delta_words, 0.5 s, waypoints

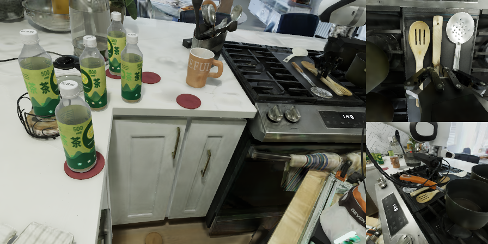R 706 416 952, 3 98 -19, -99 0 -14, 23. Camera 461, 10 63 77, 99 -15 0

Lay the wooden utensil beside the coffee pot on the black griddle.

R right 0 tipaway 0 open 12
